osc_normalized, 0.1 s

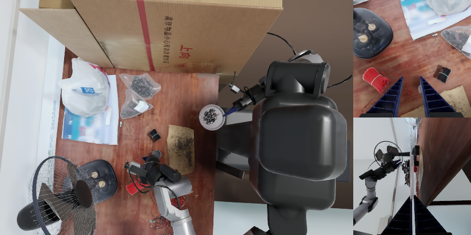R 97 -135 53, 84 54 1, 0 0 -100, 6. L 486 120 158, 56 -19 -81, -31 -95 0, 38. Camera 340 -24 1163, 0 -7 -100, -100 -7 0

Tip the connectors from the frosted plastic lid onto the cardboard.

[0.022, 0.006, 0.018, 0.000, 0.000, 0.000, 1.00, 0.000, 0.000, 0.000, 0.000, 0.000, 0.000, 0.23]
